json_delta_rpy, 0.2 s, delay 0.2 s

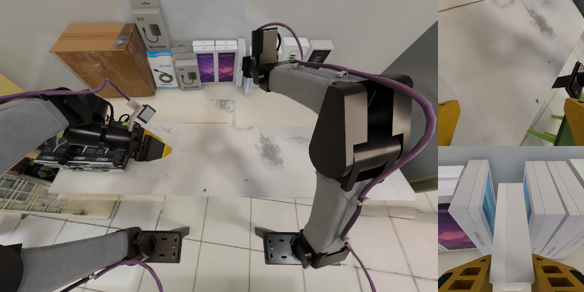R 617 -120 151, 88 -3 -48, -4 -100 0, 27. L 269 175 149, 14 -76 -63, -56 -59 58, 92. Camera 84 3 525, 43 2 -90, 1 -100 -2

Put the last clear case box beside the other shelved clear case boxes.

{"right": {"position": {"x": 0.2, "y": -0.2, "z": 3.1}, "rotation": {"roll": 0.1, "pitch": -0.6, "yaw": 0.1}, "grip": 0.00}, "left": {"grip": 1.00}}
